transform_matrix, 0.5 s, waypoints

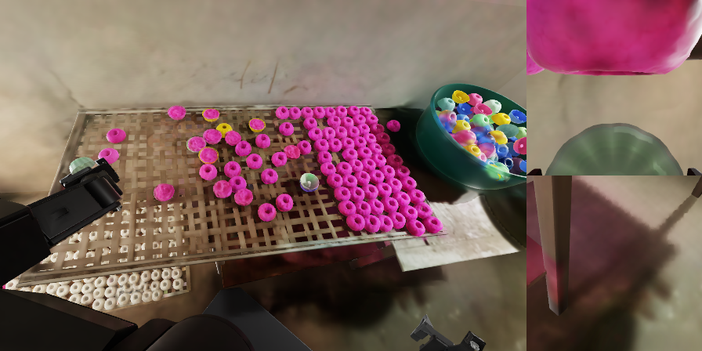R 515 -286 -17, 85 -12 -51, -4 -98 18, 99. L 216 761 72, 11 90 -41, -99 13 0, 63. Base. Camera 195 218 681, 48 22 -85, 60 -79 13
right matrix: 0.525 -0.037 0.851 0.515 0.132 -0.983 -0.125 -0.286 0.841 0.178 -0.511 -0.017; gripper: 0.099
left matrix: -0.055 -0.992 0.113 0.216 -0.406 0.126 0.905 0.761 -0.912 0.004 -0.410 0.072; gripper: 0.063
base: 0.000 0.000 0.000

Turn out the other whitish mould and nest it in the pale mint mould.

right matrix: 0.524 -0.035 0.851 0.515 0.133 -0.983 -0.123 -0.286 0.841 0.178 -0.510 -0.017
left matrix: -0.027 -0.992 0.122 0.220 -0.479 0.120 0.870 0.754 -0.878 -0.035 -0.478 0.085; gripper: 0.059
